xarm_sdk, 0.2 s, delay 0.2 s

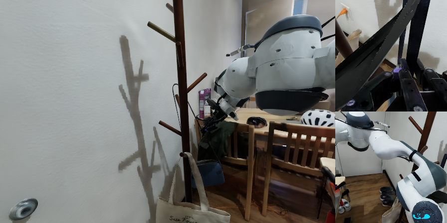R 652 -186 154, 60 37 -71, 60 -79 10, 15. Camera 297 562 502, 62 -75 -24, -78 -62 -10
arm.set_servo_cartesian([652.4, -186.2, 154.5, 172.1, -44.1, 42.8])
arm.set_gripper_position(148)

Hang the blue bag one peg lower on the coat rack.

arm.set_servo_cartesian([663.4, -175.4, 154.7, 175.0, -44.8, 43.7])
arm.set_gripper_position(0)
